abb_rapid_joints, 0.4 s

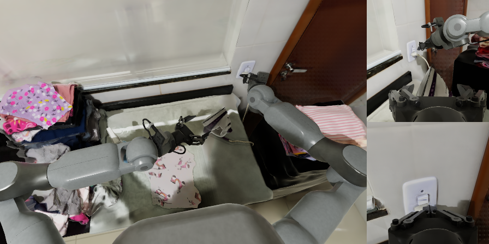R joints 18 25 -59 83 104 -13 40, 735 -495 202, 82 -29 -49, -33 -94 0, 0. L joints 153 55 -115 -119 -92 18 -25, 447 -171 283, 46 -81 -37, -87 -50 0, 89. Camera 104 -32 958, 47 -9 -88, -18 -98 0
T_ROB_R: MoveAbsJ [17.9,24.5,-58.7,83.1,103.9,-13.2,39.5], vmax, fine, tool0;
T_ROB_R: g_MoveTo 0.0;
T_ROB_L: MoveAbsJ [153.3,54.6,-114.6,-119.0,-91.9,18.1,-25.3], vmax, fine, tool0;
T_ROB_L: g_MoveTo 89.4;

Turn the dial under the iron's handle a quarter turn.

T_ROB_L: MoveAbsJ [155.0,70.0,-109.1,-101.9,-90.3,12.3,-23.9], vmax, fine, tool0;
